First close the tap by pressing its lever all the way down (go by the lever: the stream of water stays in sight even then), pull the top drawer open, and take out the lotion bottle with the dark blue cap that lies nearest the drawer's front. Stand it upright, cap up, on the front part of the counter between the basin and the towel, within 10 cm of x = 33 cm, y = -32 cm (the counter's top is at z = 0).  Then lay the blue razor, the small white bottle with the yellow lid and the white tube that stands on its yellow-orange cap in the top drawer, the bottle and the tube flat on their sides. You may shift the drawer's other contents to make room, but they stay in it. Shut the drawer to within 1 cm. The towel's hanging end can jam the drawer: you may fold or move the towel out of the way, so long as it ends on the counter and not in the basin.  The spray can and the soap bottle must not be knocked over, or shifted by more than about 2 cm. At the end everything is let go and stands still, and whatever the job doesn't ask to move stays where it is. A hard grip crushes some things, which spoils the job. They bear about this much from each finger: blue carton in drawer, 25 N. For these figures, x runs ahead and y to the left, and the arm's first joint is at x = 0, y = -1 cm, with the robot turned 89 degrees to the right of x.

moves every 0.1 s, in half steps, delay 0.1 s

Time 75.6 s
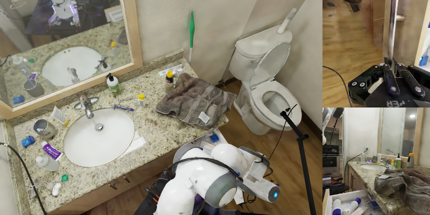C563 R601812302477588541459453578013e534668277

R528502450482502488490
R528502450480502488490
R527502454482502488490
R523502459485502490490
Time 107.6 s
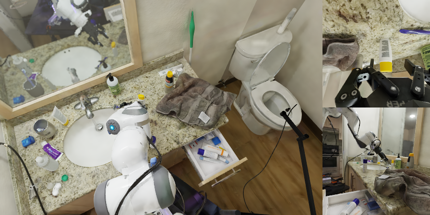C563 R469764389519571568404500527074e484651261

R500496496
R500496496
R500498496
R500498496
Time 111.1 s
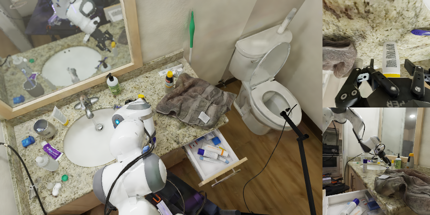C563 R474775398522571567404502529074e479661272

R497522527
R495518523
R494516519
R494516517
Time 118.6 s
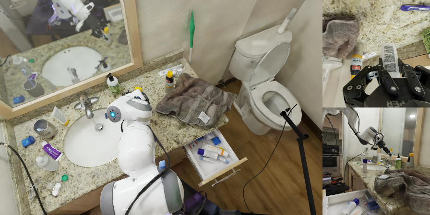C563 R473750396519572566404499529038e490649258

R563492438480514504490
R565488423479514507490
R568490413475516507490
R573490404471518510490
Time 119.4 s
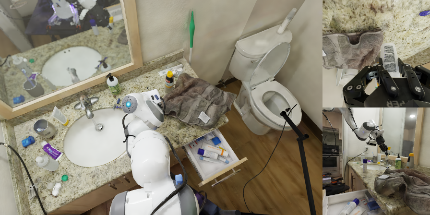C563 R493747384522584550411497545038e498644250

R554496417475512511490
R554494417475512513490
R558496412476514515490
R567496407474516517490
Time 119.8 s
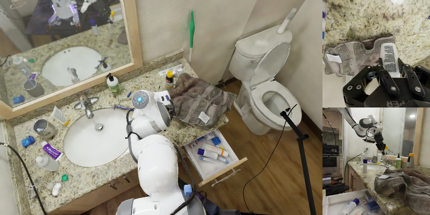C563 R502746376520590539415497553038e502642245

R552498419478512515490
R555500421478512517490
R554502419476512519490
R564504413474514521490
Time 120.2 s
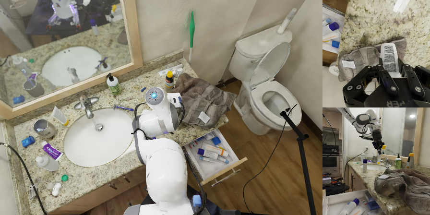C563 R514746368516595527421496561038e506641240

R549504427480510517490
R550506429480510519490
R549510427479512523490
R559514424475514525490
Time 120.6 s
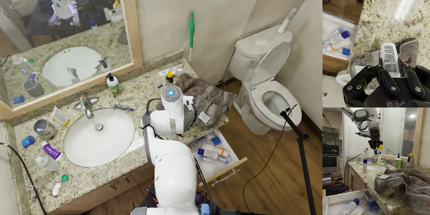C563 R523746361511597519425495567038e508641238

R545510438480510521490
R548510446480510521490
R548514448481512523490
R560518448479514527490
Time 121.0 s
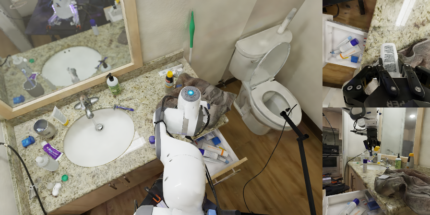C563 R534748353502600510432494573038e510641238

R547516460482510520490
R552522465480510521490
R552528467479512523490
R562534466477514527490
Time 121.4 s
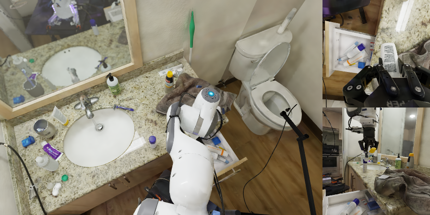C563 R543751348493600504438493578038e511641240

R549528474482510520490
R552532477483510522490
R552534479483512524490
R562538478481514529490
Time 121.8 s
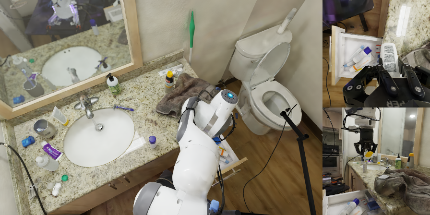C563 R554756344481598497445492583038e511644250

R548530484485510522490
R553532485485508524490
R551532488485510526490
R561536486484512530490
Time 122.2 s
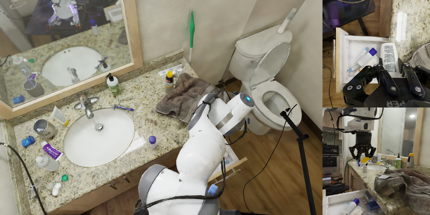C563 R562761341472596494452491587038e513648259

R545528490487508524490
R547534492487508526490
R544540495488510530490
R548546496488512534490
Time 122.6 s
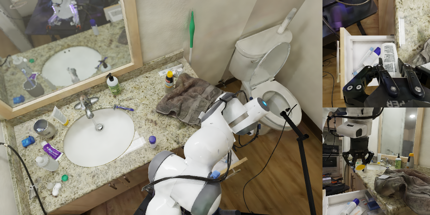C563 R573767338459591491459491591038e520657271

R546562498488514536490
R536576501489514538490
R523574507488512534490
R508578513490512533490
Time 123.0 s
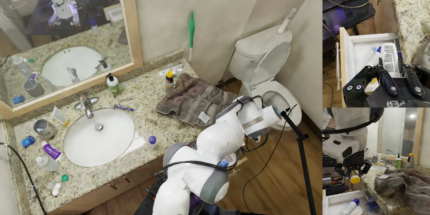C563 R581778336444583491470490595038e530669280

R495578521490512535490
R489562522492510531490
R488564520493506523490
R487566522494504517490
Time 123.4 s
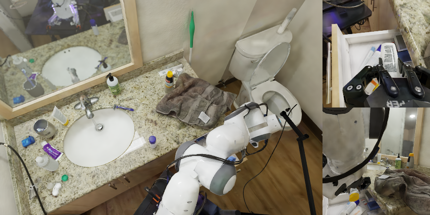C563 R582792337433574492476489596038e539682286

R484550520496504513490
R481550523497502508490
R483548524497502506490
R487532522
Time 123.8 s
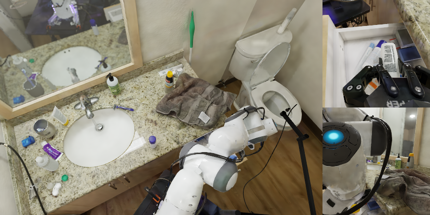C563 R580801339431572492477489597038e543690288

R487534524
R489530524
R489526522
R489522522
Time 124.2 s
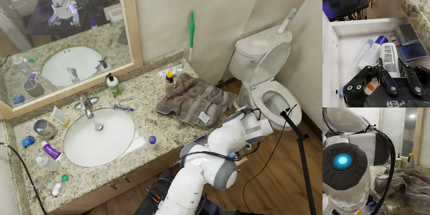C563 R579808340431571491476489596038e544695289

R488518520
R490514519
R490506517
R490506517498504502490
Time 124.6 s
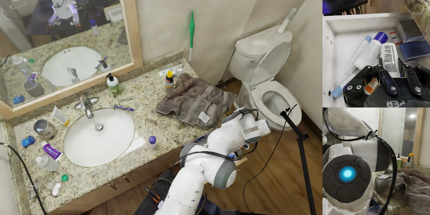C563 R579812342431571491476489596038e545698290

R490506517
R490512517
R490518515496504502490
R490516513496504502490
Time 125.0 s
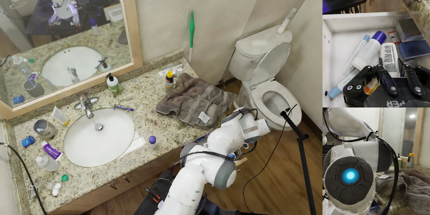C563 R578813343430571491476488596038e545699290

R491516511
R491514507
R491514505
R493514505
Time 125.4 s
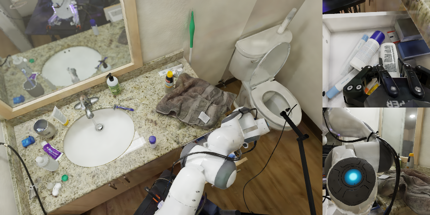C563 R578813344430571491476489596038e545699290

R493514505
R493514505
R493514505
R493514505496504502516
R493514505496504502516
R493514505496504502516
R492514501496502502510
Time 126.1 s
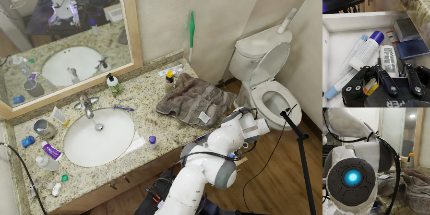C563 R578813345430571492477488597053e545700290

R494514499
R494512497
R494512497
R494512497
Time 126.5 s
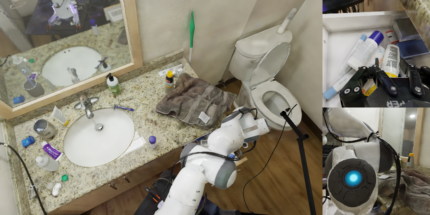C563 R578813345430571492477488597054e546699290

R494512497
R494512497
R494512497
R494512497
R502474498
R510434497
R511394493496504497500
R508356485495508495500
R488330471494512487500
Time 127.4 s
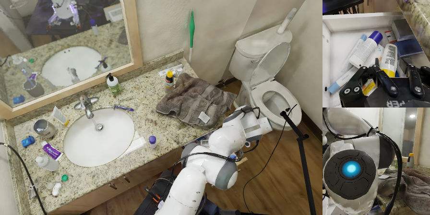C563 R582806346432573494478487597054e545695289

R474364469493510491500
R452364458492514487500
R435368450492516483476
R426358443491518477476
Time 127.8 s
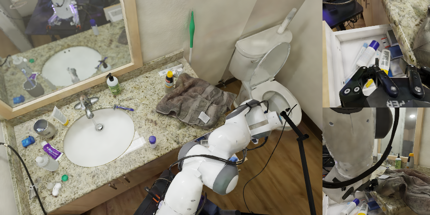C563 R583788344437577496482489598052e540681285

R429388450494514485480
R408388455496516484489
R392390455496518482500
R368394460496518480500
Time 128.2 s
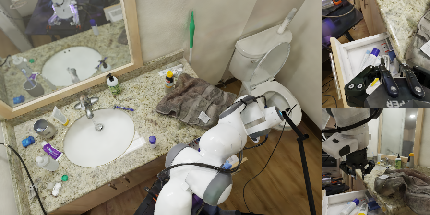C563 R576769341447585499488494599030e527662274

R383418466497514488500
R371422470499512488500
R381436469497512488500
R383442470497512488500
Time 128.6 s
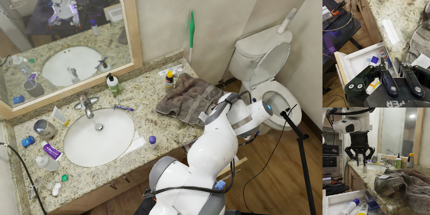C563 R562757341456590500493496600030e517649260

R382444473497512488500
R406458472499510492500
R404462476499510492500
R403466480497510492500
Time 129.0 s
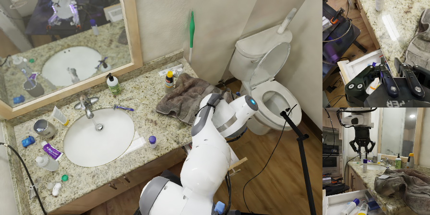C563 R550750341463593502497497600030e514643247

R393466485497510490500
R407472485497506492500
R408478489497506492500
R406484494497508490500
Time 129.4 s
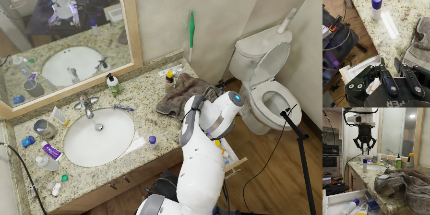C563 R538745343469595502500498600030e513641239

R401486498497508488500
R415490495497506492500
R413496499495506493500
R416502503495506491500
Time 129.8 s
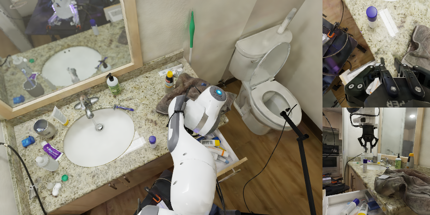C563 R526742346474597502503498600030e511641236

R408504509495508489500
R422506504495506491500
R425512509495506491500
R427518515495506489500
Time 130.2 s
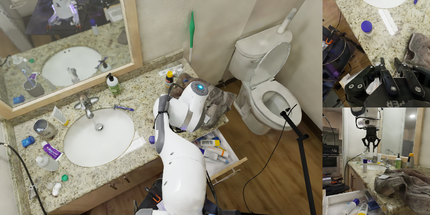C563 R514742350479598502505499600030e509640236

R422524524494506487500
R434524520495506489500
R433524527492506487500
R433524531492506487500
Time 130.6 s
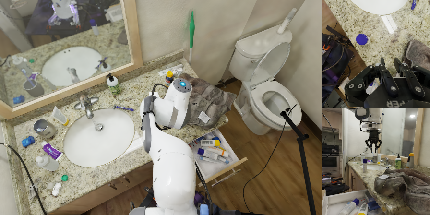C563 R503744354484599502507499600030e506641240

R426526537494506485500
R439522532494506487500
R438524532494506487500
R436524534494506487500
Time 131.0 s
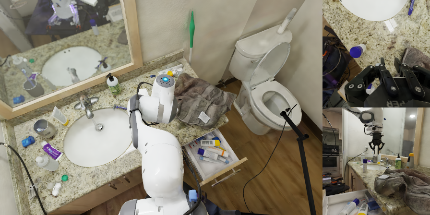C563 R493747360490599502509499600030e502643246

R428524539494506487500
R439520532495504489500
R436522534494504487500
R434524537494504485500
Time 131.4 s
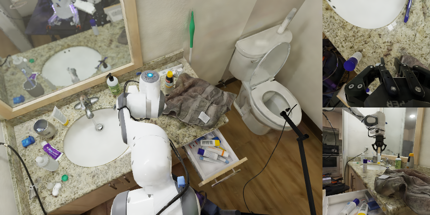C563 R483750366494600501510499599030e497645253

R426524539494506485500
R439520530492504487500
R439520530492504487500
R438520532490504485500
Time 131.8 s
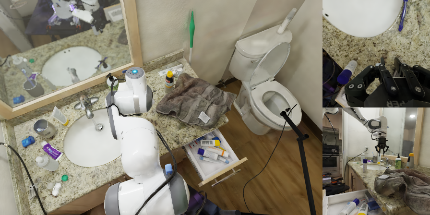C563 R472753373499600502511498599030e491649260

R430520535492506485500
R439516528492504485500
R437518530492504485500
R436518532492504485500
